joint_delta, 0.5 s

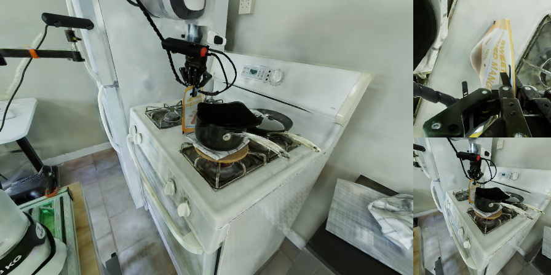R joints 10 4 3 -110 6 114 -9, 557 151 164, -3 9 -100, -34 93 9, 6. Camera 213 -364 349, 54 66 -52, 79 -61 4

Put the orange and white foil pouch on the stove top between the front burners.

R500501500496500505498537
